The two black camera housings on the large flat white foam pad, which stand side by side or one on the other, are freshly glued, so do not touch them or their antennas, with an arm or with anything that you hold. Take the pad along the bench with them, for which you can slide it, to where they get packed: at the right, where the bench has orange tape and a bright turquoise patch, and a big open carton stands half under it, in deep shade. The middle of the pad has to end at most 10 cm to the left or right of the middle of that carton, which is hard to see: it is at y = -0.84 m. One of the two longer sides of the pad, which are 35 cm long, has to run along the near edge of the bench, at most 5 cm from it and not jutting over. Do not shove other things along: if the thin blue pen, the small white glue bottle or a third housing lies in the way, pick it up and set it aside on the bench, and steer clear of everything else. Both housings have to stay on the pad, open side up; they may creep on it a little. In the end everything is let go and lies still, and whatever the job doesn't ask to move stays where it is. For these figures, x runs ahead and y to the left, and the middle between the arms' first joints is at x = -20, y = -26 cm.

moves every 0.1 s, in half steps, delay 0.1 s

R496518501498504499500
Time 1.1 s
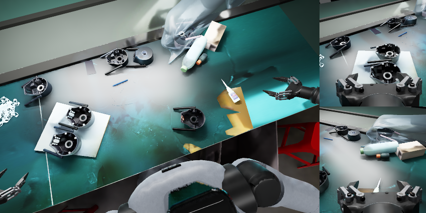C572 R628682340442559556569498572090e646656214 L356682242510560579599503485090e420655131

R492536504497506497500
R482570502491512495492e497484478
R475594506487518493492e496484475
R467614497484518492488
R465612498486518493492
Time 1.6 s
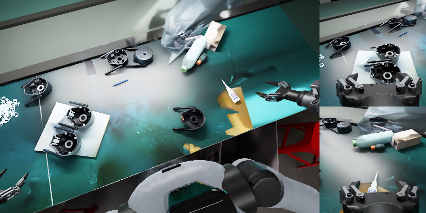C572 R625697342452565559577499564082e646655210 L356682242510560579599503485090e420655131

R465608502487518493490
R464608504487518493493e502498505
R467602503487516493491e508490513
R469598497486514493494
R475568498491510495494
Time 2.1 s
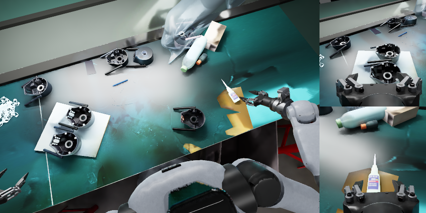C572 R619724343468575558587500549069e645656211 L356682242510560579599503485090e420655131

R478540501496504499500e511484517
R489516502e512476513
R497510497
R501504498
hold
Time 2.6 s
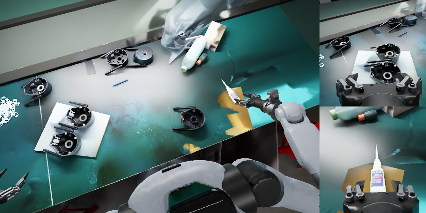C572 R616732343471577557589500546064e647655214 L356682242510560579599503485090e420655131

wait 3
R497512508
R495524515
R488536528e514484543
R483542534e518478557
R487538525
R489528517
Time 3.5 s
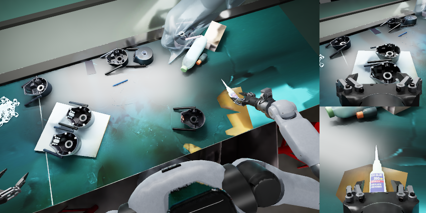C572 R614739349471577557589500546064e649653222 L356682242510560579599503485090e420655131

R491516520
R491514520e508482537
R497512509e510476527
R505516493
R507516487
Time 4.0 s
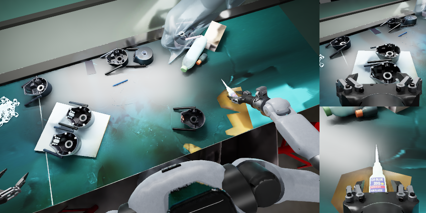C572 R612743353471577557589500546064e650650229 L356682242510560579599503485090e420655131

R505510493
R505510493498500499460
R503510491498500499460e501492503
R500512489496500499460
R500512487496500499465
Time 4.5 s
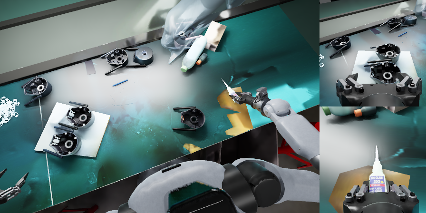C572 R613744353471576558589499546037e651650229 L356682242510560579599503485090e420655131

R500512487496500501464
R500512487496500501464
R501512485
R501512485
R500512487
R500512487
R500512487
R500512487
R500512487
R500512487
R500498487
R500484489
R499452508
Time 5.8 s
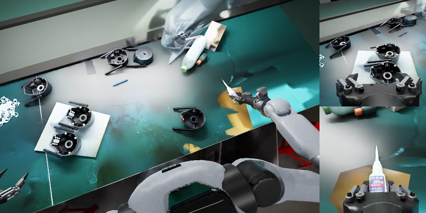C572 R613743352471577557589500546037e651648230 L356682242510560579599503485090e420655131

R496424528
R491434567e508470554
R487460595e509458599
R492482612
R497496614
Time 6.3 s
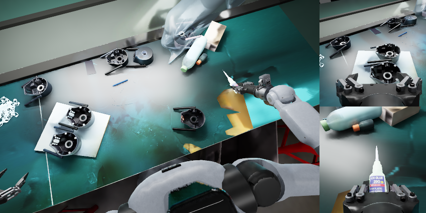C572 R611732366470577556589501546037e651642241 L356682242510560579599503485090e420655131

R497500614
R502502613
R506526585
R509554552
R513570511
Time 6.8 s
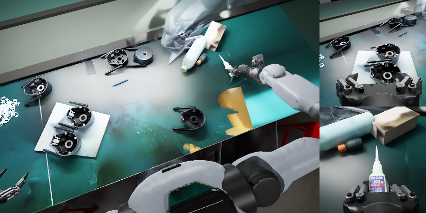C572 R608733392470576558589500546037e644628273 L356682242510560579599503485090e420655131

R509556499
R506536496
R503520499
R500506500
hold
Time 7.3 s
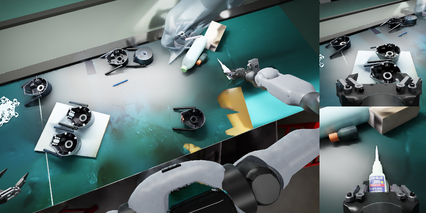C572 R609743393471577557589500546037e639627283 L356682242510560579599503485090e420655131

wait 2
R498500499500500500528
R498498499500500500528
R498496499500500500525
R500494500500500500509
R503480497
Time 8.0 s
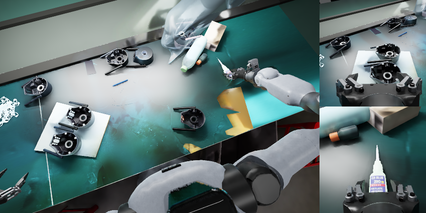C572 R609743392471577556589500546063e640627281 L356682242510560579599503485090e420655131

R505466491
R500440470505512504500
R493422453511524506500
R453438424506528508496
R422454410500526506500
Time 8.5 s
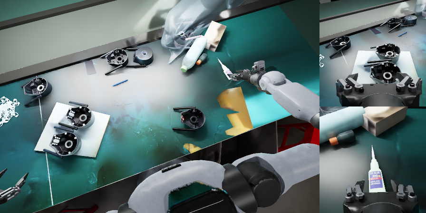C572 R613734386478576560593498537064e648632265 L356682242510560579599503485090e420655131

R406464400494522504493
R412470401492520504495
R413472399489514502493e503506461
R418476396485510499495e503490480
R423478396482506498493
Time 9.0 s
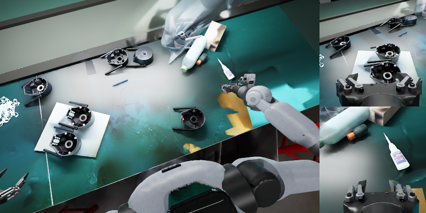C572 R595727359491581558599501513054e652643243 L356682242510560579599503485090e420655131

R423480394479504499495
R425478396479502499493
R425478396478498496495e499472532
R426476399476496496493e498464548
R428480398474494495495
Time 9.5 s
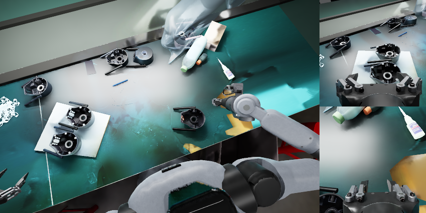C572 R577723331496591540600501508045e652640247 L356682242510560579599503485090e420655131

R434482404474492495493
R440482413476492496495
R457484442484492496500
R472488465488490498500
R488494487494494498500
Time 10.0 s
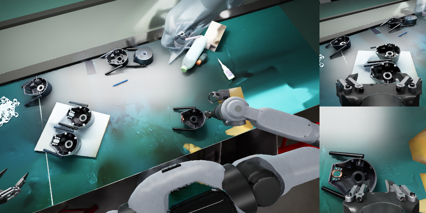C572 R563719310497598520599500514037e649634261 L356682242510560579599503485090e420655131

R497496503
R501498504
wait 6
R502518507504496501500
R502538513508492503500
R504562506506492502500
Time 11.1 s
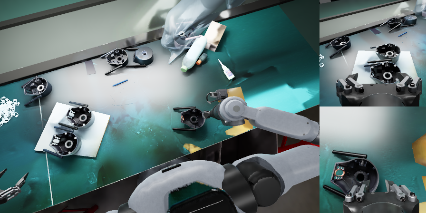C572 R562720312497597522598499518037e648633263 L356682242510560579599503485090e420655131

R504570506506492502500
R504564501
R503554499
R500536500
R503526499
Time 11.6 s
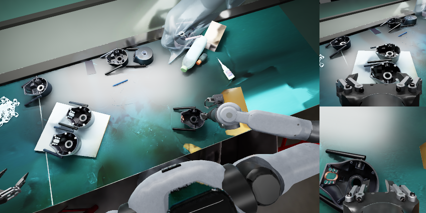C572 R562734315494596526598500522037e648632266 L356682242510560579599503485090e420655131

R501514496498500499463
R502508494498500499463
R500504494498500499475
R502504494498500499494
R502504494498500499495
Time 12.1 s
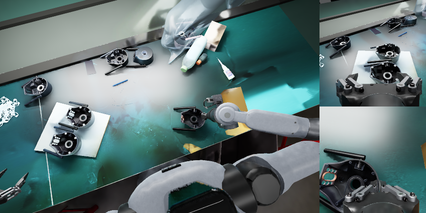C572 R562736315494596526598500522006e647631268 L356682242510560579599503485090e420655131

R502504494498500499495
R502504494
R502504494
R502504494
R502504494
R502504494
R502504494
R502504494
R502504494
R502504494
R501488496
R501472496
R492440512
R482416526
R455430567504496501496
R436460596504494501496
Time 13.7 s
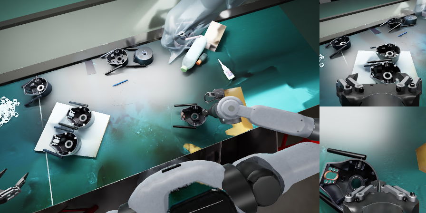C572 R562726316496597523598499521005e647631266 L356682242510560579599503485090e420655131

R432482614502494501496
R431492615
R431498615500496500496
R432502614
R432500614500496500496
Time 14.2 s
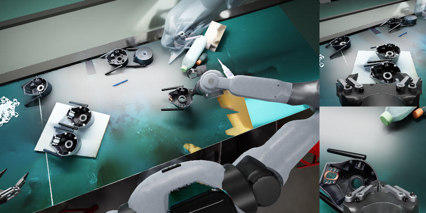C572 R542720345493597524596500527005e627619296 L356682242510560579599503485090e420655131

R430500611
R432502612500496500496
R433506610
R451532584502498501496e418502545
R470558555e437514533
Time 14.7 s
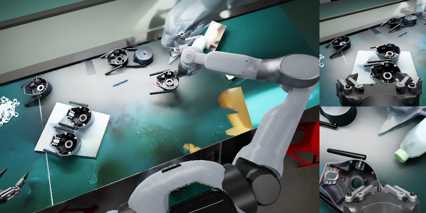C572 R524721371492597524595500532005e605616312 L356682242510560579599503485090e420655131

R496572522
R502568505
R503544499
R501528496
R499514496
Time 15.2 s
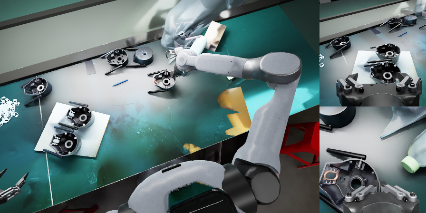C572 R521733377492597525595500532005e597620317 L356682242510560579599503485090e420655131

R500510494
R500508494
R500508494
R501508492
R501508492
R500508494
R500506494
R500506494
R500506494
R499504496498500499532
R499500496498500499532
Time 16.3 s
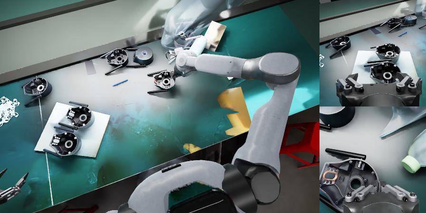C572 R521735376492597524595500531008e597621317 L356682242510560579599503485090e420654131

R500494500500500500525
R502490505500500500508 Le500468489
R503474503 Le500462489
R503460503 L499504497
R498428495e515454486
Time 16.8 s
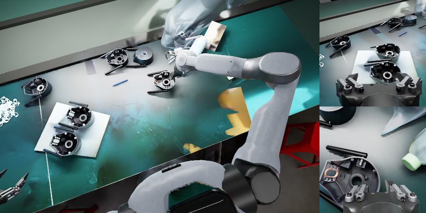C572 R522734375493597523595500532036e597620317 L356682241510561579599503485090e420651130

R493406485501498503500e520444480
R466418458501490509500 Le501468492
R441446432500484513500 Le501466492
R420478410498480516493 L499504496
R412490409498478518493
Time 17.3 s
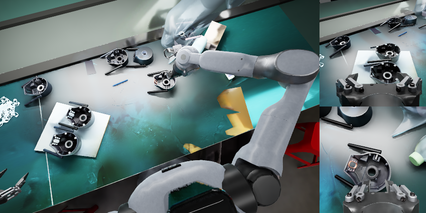C572 R514718365485596522592506539035e601612313 L356682242510561579599503485090e420647129

R415500406496476518490
R414502408496478518494
R411502404496478518492e480500510 L493510514499502502494e485476505
R411502404496478518495e473500511 L485522529496506505494e469474516
R417502406496478516493 L474550554490514509483
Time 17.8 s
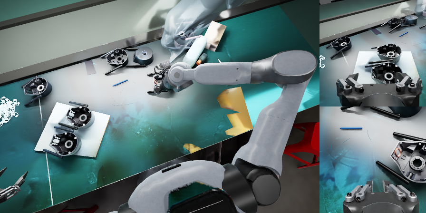C572 R491718342466593514580521556023e599613315 L355683243510561579599505484087e417645131

R417502406496478516495 L463566574487518512486
R413502405496476518493 L459572585487520512478
R413502405498476518495 L455572584486520514484
R415504406496478518493 L454574581486518514477
R416502404496478518495 L454574581486518514484
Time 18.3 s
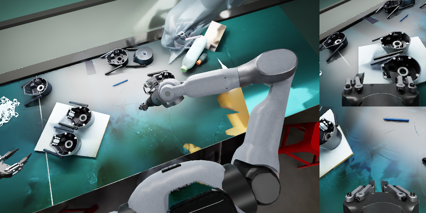C572 R472719321451587505565532568014e591617318 L346697261514569571594513468062e400639145

R416502408496478518500 L452576581486518514477
R414502408496478518500 L452578581486518514484
R411512415496480516500 L453578577485518514477
R409520421496480516500 L450580575485518514484
R407540435496482516492 L450580575486518516479
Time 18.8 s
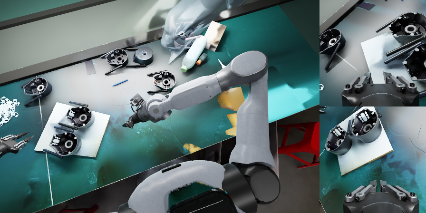C572 R447721294438578489542544579008e574626323 L335716286517579560583521449026e383631180

R407558452497484514492 L448584573484516515486
R415570470499488510500 L460584564486514514489
R425574484499492508500 L468584559487514512500
R448556496498496506500 L480566531490508509494
R468538501499498502500 L489544519495502507500
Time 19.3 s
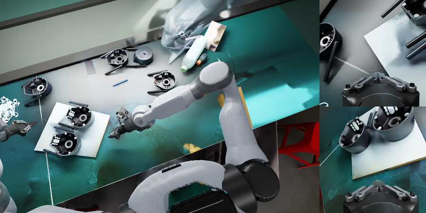C572 R426735282432570479526550583000e554641323 L327735304516586548571524434001e381636217

R482516508e480502497 L491520501
R494504504 L499508502
R499500508
R497498509
R497498508
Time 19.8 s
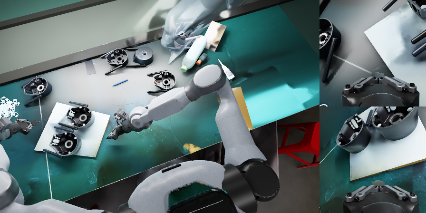C572 R423739282432570478525550583000e550643322 L325738305514587547571525434000e383639222

R497498508
R498498506
hold
hold
hold
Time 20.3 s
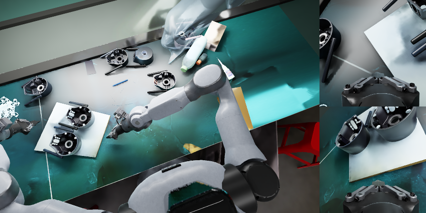C572 R423739283432570479525550583000e550643322 L325739305514587547571525434000e383640222

hold
R492510504 L508512503
R485520507 L514522503
R481528506 L519528500
R482530504 L515528499
R494524500 L507524492
R509522499 L507520487
